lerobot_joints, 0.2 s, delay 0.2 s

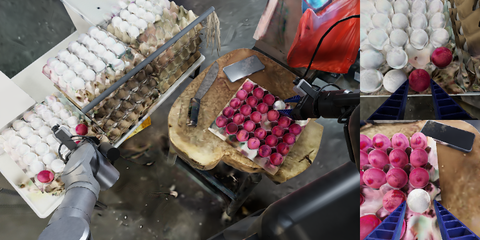R joints 6 -78 26 -126 -32 29 -59, 331 -281 166, 60 30 -74, 45 -89 0, 52. L joints -57 71 -83 -78 30 34 -2, 524 463 151, 64 27 -72, 39 -92 0, 41. Camera 128 256 984, 36 -18 -91, -44 -90 0
{"right_j1.pos": 6.2, "right_j2.pos": -78.0, "right_j3.pos": 25.8, "right_j4.pos": -126.2, "right_j5.pos": -32.0, "right_j6.pos": 29.2, "right_j7.pos": -58.8, "right_grip.pos": 51, "left_j1.pos": -57.3, "left_j2.pos": 71.2, "left_j3.pos": -82.6, "left_j4.pos": -78.1, "left_j5.pos": 29.6, "left_j6.pos": 34.1, "left_j7.pos": -2.3, "left_grip.pos": 40}

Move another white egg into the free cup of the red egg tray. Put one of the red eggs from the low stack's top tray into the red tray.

{"right_j1.pos": 5.9, "right_j2.pos": -78.2, "right_j3.pos": 26.3, "right_j4.pos": -126.0, "right_j5.pos": -32.6, "right_j6.pos": 28.5, "right_j7.pos": -59.2, "right_grip.pos": 44, "left_j1.pos": -57.6, "left_j2.pos": 71.5, "left_j3.pos": -82.7, "left_j4.pos": -78.5, "left_j5.pos": 30.0, "left_j6.pos": 34.2, "left_j7.pos": -2.0, "left_grip.pos": 34}
